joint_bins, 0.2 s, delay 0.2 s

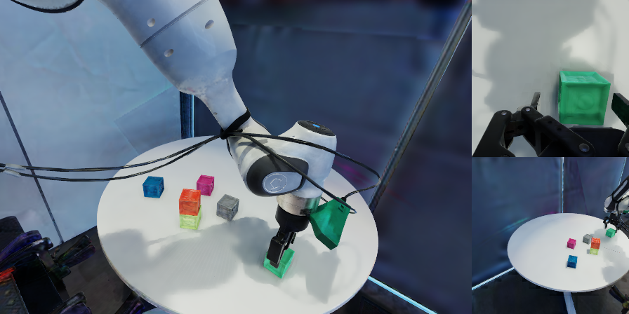R joints -19 48 -11 -98 15 146 -129, 578 -327 44, 1 -1 -100, -100 -1 -1, 88. Camera 189 -421 509, 73 50 -47, 60 -79 9

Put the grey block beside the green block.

141 121 132 121 123 128 139 255
